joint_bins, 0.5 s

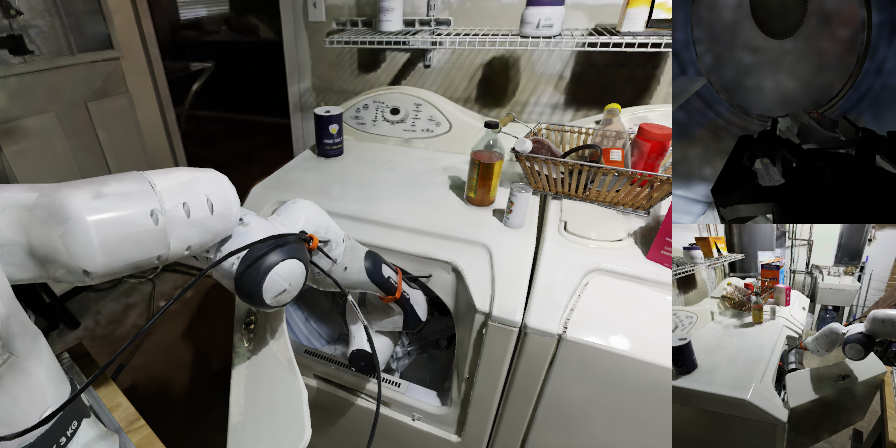R joints -6 98 0 -51 146 134 18, 789 -12 -325, 91 29 -30, 30 -95 -1, 80. Camera 38 -449 452, 63 57 -52, 65 -76 -3

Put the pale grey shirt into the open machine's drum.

126 127 131 127 125 128 126 120
